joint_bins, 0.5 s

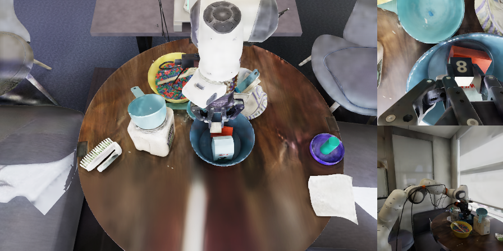R joints -7 29 10 -81 -3 117 1, 734 12 68, 12 4 -99, -4 100 3, 29. Camera 1109 -60 798, -45 0 -89, -1 100 0

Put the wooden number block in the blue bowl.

129 128 128 128 127 128 129 124
